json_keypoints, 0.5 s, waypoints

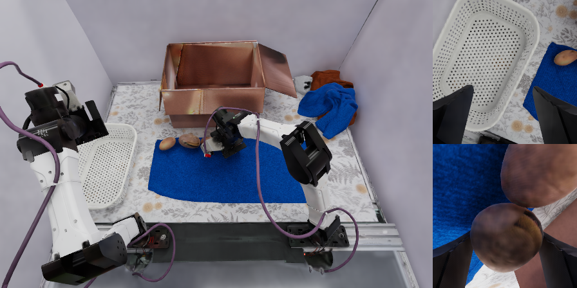R 381 -27 34, 26 16 -95, 81 51 30, 67. L 249 411 303, 68 29 -68, 39 -92 0, 69. Camera -126 23 852, 51 2 -86, 0 -100 -2
{"right": {"points": [350.4, -45.8, 148.1, 346.1, -48.9, 20.6, 416.1, -5.0, 46.6]}, "left": {"points": [167.5, 376.4, 384.9, 266.0, 369.5, 303.4, 231.4, 451.6, 303.4]}}

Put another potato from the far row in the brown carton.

{"right": {"points": [320.7, -69.3, 249.7, 344.3, -34.2, 135.1, 383.5, -23.2, 155.6]}, "left": {"points": [167.4, 376.3, 385.0, 265.9, 369.3, 303.4, 231.2, 451.7, 303.4]}}
